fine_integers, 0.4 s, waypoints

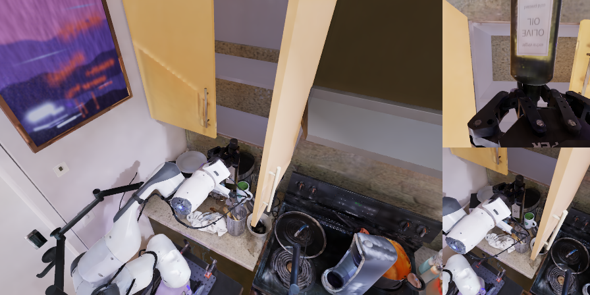R 364 -129 748, 100 -4 -7, 4 100 -1, 29. Camera -270 -412 1354, 67 36 -66, 47 -88 0
36446,-12885,74760,221,16437,-356,2885

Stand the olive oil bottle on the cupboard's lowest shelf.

45146,-17081,82991,1350,16570,-1276,38
